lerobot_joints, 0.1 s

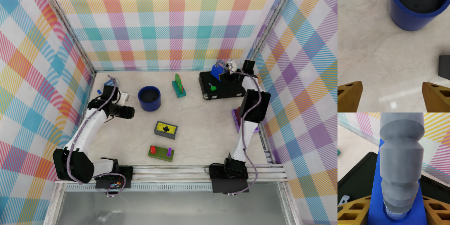R joints -15 133 106 -17 -42 -32, 600 -348 127, 69 51 -52, 59 -81 -1, 40. L joints -9 71 61 -52 5 4, 292 247 176, 42 -16 -89, -25 -97 6, 68. Camera -172 1 967, 50 1 -87, -1 -100 -1
{"right_j1.pos": -14.8, "right_j2.pos": 132.8, "right_j3.pos": 106.1, "right_j4.pos": -17.2, "right_j5.pos": -42.4, "right_j6.pos": -32.3, "right_grip.pos": 43, "left_j1.pos": -8.8, "left_j2.pos": 71.4, "left_j3.pos": 60.7, "left_j4.pos": -52.4, "left_j5.pos": 5.2, "left_j6.pos": 3.5, "left_grip.pos": 74}

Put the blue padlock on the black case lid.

{"right_j1.pos": -14.7, "right_j2.pos": 132.8, "right_j3.pos": 106.6, "right_j4.pos": -17.3, "right_j5.pos": -42.0, "right_j6.pos": -32.5, "right_grip.pos": 0, "left_j1.pos": -7.9, "left_j2.pos": 70.5, "left_j3.pos": 60.0, "left_j4.pos": -55.7, "left_j5.pos": 1.6, "left_j6.pos": 1.8, "left_grip.pos": 74}
